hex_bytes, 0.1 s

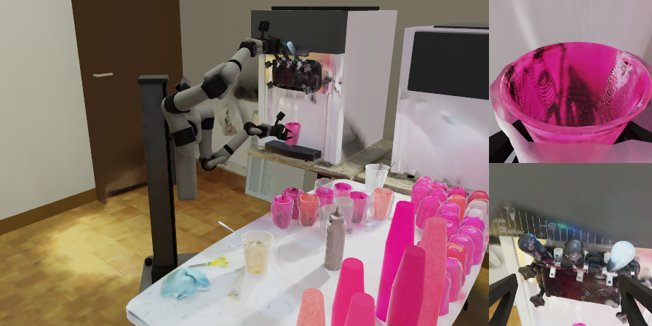R 129 173 2094, 47 0 88, 88 0 -47, 89. L 265 656 2268, 96 18 22, 22 0 -98, 63. Base. Camera 824, 0 34 94, 100 0 0

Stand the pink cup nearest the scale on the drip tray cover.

8008008008008008000207D87FB80580080080054D800800800
